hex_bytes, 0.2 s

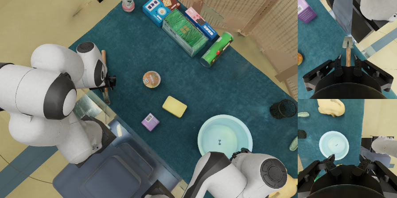R 288 921 -65, -2 100 -1, -71 -2 -71, 85. L -220 1200 292, 9 96 -28, -99 5 -15, 40. Camera 1238, 0 98 19, 100 0 0

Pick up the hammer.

8008008008008008000048017FC8058057EE7F1FFC
